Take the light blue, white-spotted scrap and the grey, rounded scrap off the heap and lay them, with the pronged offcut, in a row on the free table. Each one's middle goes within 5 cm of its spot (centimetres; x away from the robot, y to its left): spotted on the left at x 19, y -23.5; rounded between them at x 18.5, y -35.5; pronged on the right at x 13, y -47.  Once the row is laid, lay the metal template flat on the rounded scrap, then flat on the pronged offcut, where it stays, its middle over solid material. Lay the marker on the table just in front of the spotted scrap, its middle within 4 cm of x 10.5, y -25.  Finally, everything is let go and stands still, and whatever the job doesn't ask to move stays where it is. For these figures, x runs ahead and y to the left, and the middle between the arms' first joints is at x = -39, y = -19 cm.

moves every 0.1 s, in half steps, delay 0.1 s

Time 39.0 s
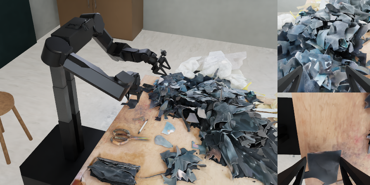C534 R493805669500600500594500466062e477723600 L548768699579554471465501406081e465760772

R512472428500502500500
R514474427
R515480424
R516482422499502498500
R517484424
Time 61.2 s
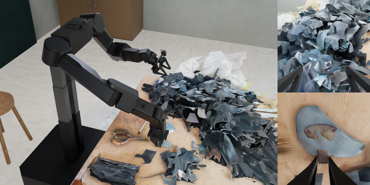C534 R527813579507600503595494468020e470714579 L548768699579553471465501406081e465760772

hold
R501498502
R501498504
R501498504502500499495
R501498502500500500495
R501498502500500500492
R501498502502500499493
R501498502502500499495
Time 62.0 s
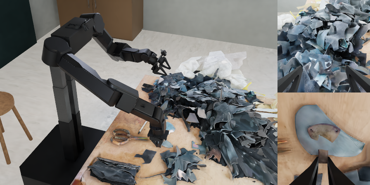C534 R527813579507600502595494468016e470714579 L548768699579553471465501406081e465760772

R500498500500500500495
R499498498500500500506
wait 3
R497472492
R494444489
R482440468500504500500
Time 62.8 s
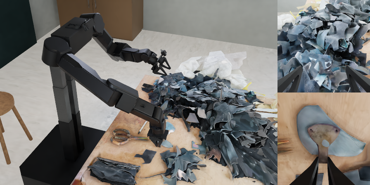C534 R526810579506600502594495468016e468713576 L548768699579553471465501406081e465760772

R473450450500506500500
R459476447501506504500
R454490449500506506500
R456494450500506504500
R457494448500508504500e462498461
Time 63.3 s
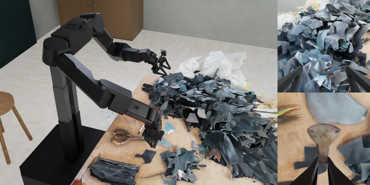C534 R519804568503600501593497463016e461707565 L548768699579553471465501406081e465760772

R461498446499508503500
R470502453500506500500
R467512469500502504500
R480522486
R489528493
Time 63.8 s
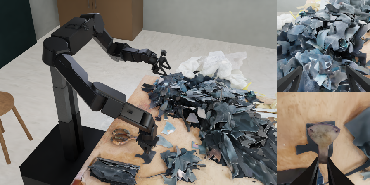C534 R512804558502600500591499458016e455707559 L548768699579553471465501406081e465760772

R490532495
R493526494
R501520497
R503518497
R500518496
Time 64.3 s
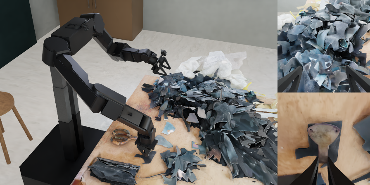C534 R510809558501600501591500459016e456710560 L548768699579553471465501406081e465760772

R499518496
R499518496
R499512496
R499508498
R499504498
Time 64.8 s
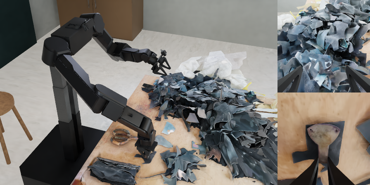C534 R510812557500600501591500459016e457712562 L548768699579553471465501406081e465760772

R501504497
R499504498
R499504498
hold
hold
hold
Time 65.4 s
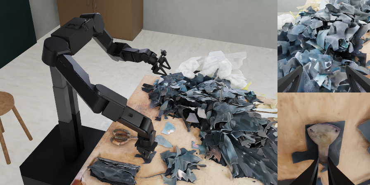C534 R510812557500600501591500459016e457712562 L548768699579553471465501406081e465760772

hold
hold
R500500500500502500518
R499500498500502500518
R500500500502500499513
hold
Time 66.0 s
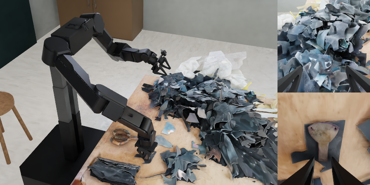C534 R510812557500600500591500459032e457712562 L548768699579553471465501406081e465760772

hold
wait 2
R501470504
R501440508
R504428533
R506430551
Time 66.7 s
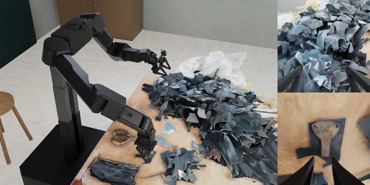C534 R509805557499600498590500456033e455709560 L548768699579553471465501406081e465760772

R501456578506494498500
R497470591506492498500
R496478587504494499500
R495480585504494499500
R497484580503496497500e492512496
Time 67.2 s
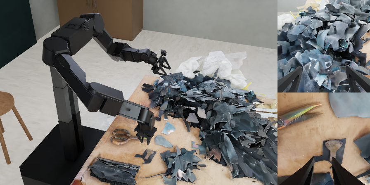C534 R509800574499600498590500457033e452706556 L548768699579553471465501406081e465760772

R498486586506494498500e496516500
R495492596508494499500
R489500591504494500500
R494498600504492500500
R494496600504492500500
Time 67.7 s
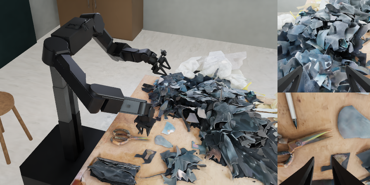C534 R509798589500600498590499456033e453708557 L548768699579553471465501406081e465760772

R493496598506494500500
R492498595506494500500
R492498565504494500500
R492500560504494500500e507522514
R497502555e507524512
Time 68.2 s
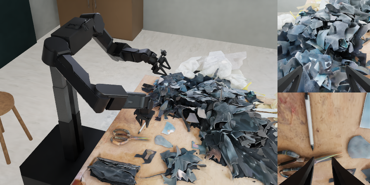C534 R508799605500600498591500458033e457712562 L548768699579553471465501406081e465760772

R495506562506496498500
R495500549504492499500
R497498537504494499500
R500502530
R499506532
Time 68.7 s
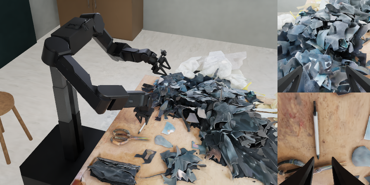C534 R508801614500600500591500458033e459716565 L548768699579553471465501406081e465760772

R497506531
R498504524
R499504522
R498504524
R498504522
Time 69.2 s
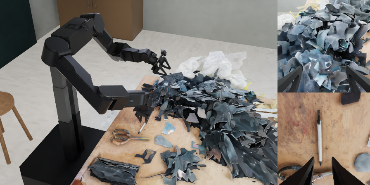C534 R507803618500600500591500458033e460718567 L548768699579553471465501406081e465760772

R497502516
R499500509
R499498509
R499498509
R499498509
R499498509
R498498507
R500498504
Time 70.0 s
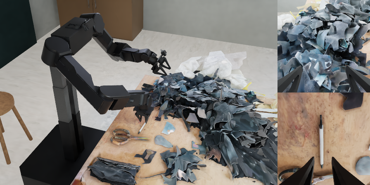C534 R507803619500600500591500459033e461719568 L548768699579553471465501406081e465760772

R500498504
R499498503
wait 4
R499512503
R498526505
R496524506
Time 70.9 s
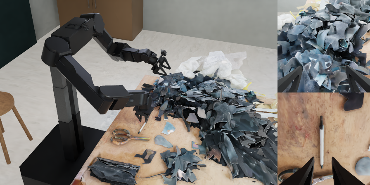C534 R507805621501600501592499460033e461719569 L548768699579553471465501406081e465760772

R496524501
R504524492
R501526487
R498526490
R500522489
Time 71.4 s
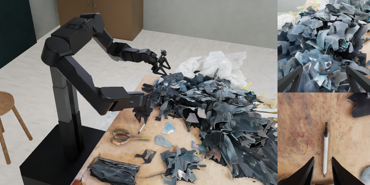C534 R506809623501600502592500461033e461722570 L548768699579553471465501406081e465760772

R502522489
R502520489
R502520489
R500518489
R500514489
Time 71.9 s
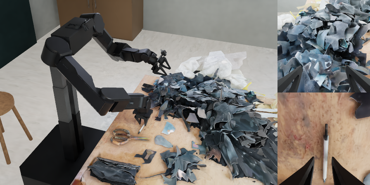C534 R506811623501600502592500460033e461723571 L548768699579553471465501406081e465760772

R500510487
R502508489
R502508489
R502508489
R502508489
R501506491
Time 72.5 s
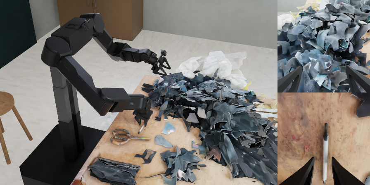C534 R507813622501600501592500460033e461724572 L548768699579553471465501406081e465760772

R500502496
hold
hold
R500502500498500501495
R500500500500500500495
R501500502500500500492
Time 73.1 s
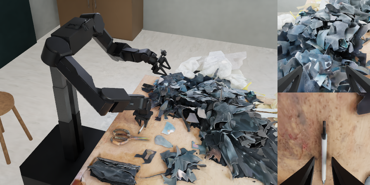C534 R507813622500600501591500460028e461724572 L548768699579553471465501406081e465760772

R499500498500500500492
R500500500500500500492
R499500498500500500492
R500500500500500500492
R499500498500500500493
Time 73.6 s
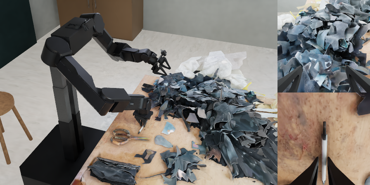C534 R507813622500600501591500460015e462724572 L548768699579553471465501406081e465760772

R499500498500500500495
R499500498500500500495
R499500498500500500495
R499500498500500500495
R499500498500500500495
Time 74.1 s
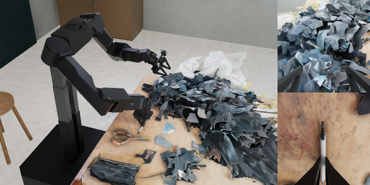C534 R507813622500600501592500460008e462724572 L548768699579553471465501406081e465760772

R500500500500500500506
hold
hold
hold
R502474499
R504448499
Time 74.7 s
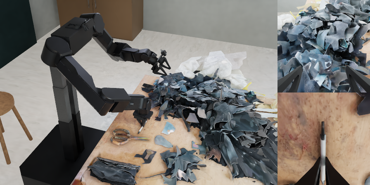C534 R506813621500600500592500460008e462724572 L548768699579553471465501406081e465760772

R516438496502516499500
R532434495502528495500
R538448494502532495500
R537458495503532497500
R546476492501532497500
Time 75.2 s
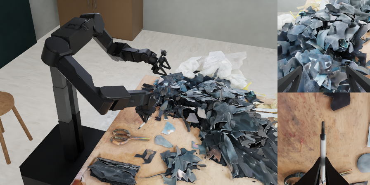C534 R511803620499600500580500440008e461721570 L548768699579553471465501406081e465760772

R555492488501534497500
R552514490502532499500
R541524496502526499500
R519524499501516502500
R508522504501506502500
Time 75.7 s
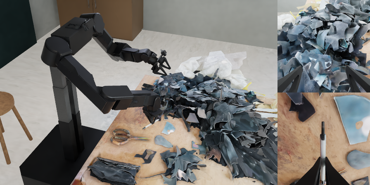C534 R520806617500600499565499424008e463723573 L548768699579553471465501406081e465760772

R508518505
R507520506
R503520508
R502516506
R503516503
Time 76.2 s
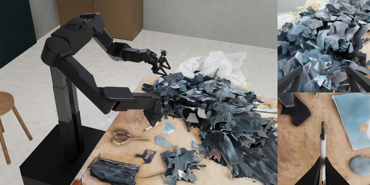C534 R521809617500600500564500423008e464725575 L548768699579553471465501406081e465760772

R501512504
R501512504
R502512506
R502508506
R500506506
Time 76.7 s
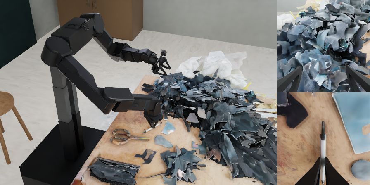C534 R521812617500600500564500423008e464726576 L548768699579553471465501406081e465760772

R502502506
R502500506
R502500506
R502500506
R502500506
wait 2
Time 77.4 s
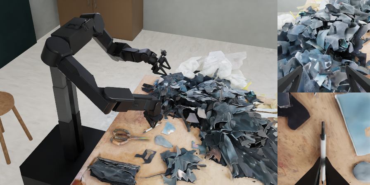C534 R521812618500600500565500424008e464726577 L548768699579553471465501406081e465760772

hold
hold
R502500499500502500518
R500500500500500500518
R500500500500500500513
hold
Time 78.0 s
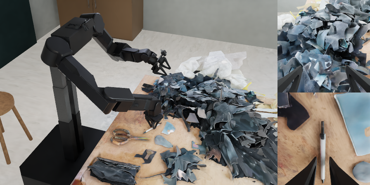C534 R521812617500600500564500423024e464726577 L548768699579553471465501406081e465760772

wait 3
R500468500
R498438501
R486410492
R477398477504498494500
R454404462
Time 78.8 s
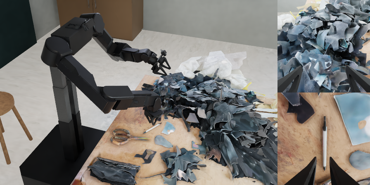C534 R519803616499600499564500423024e463722573 L548768699579553471465501406081e465760771

R437410457
R436414466
R444418469e453436441
R469446486e475450467
R488472491
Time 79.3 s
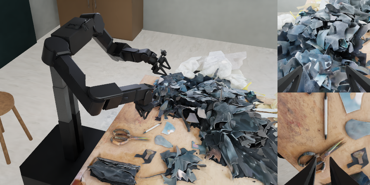C534 R506783606500600500563500423024e451712557 L548768699579553471465501406081e465760771

R492496503
R491500503
R494500502
hold
R497502497
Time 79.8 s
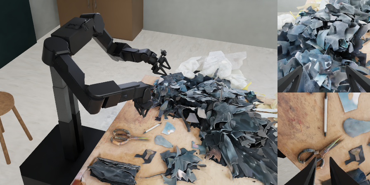C534 R506782607501600500564500424024e451709556 L548768699579553471465501406081e465760771

R497500497
hold
hold
hold
hold
hold
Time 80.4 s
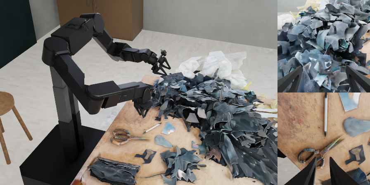C534 R505782607501600500564500423024e450709555 L548768699579553471465501406081e465760771

hold
hold
hold
hold
hold
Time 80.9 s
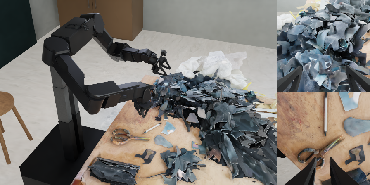C534 R505782607501600500564500423024e450709555 L548768699579553471465501406081e465760771

hold
hold
hold
hold
hold
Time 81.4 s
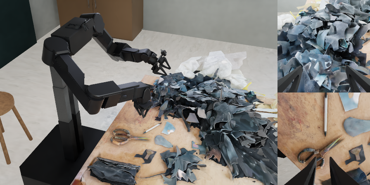C534 R505782607501600500564500423024e450709555 L548768699579553471465501406081e465760771

done
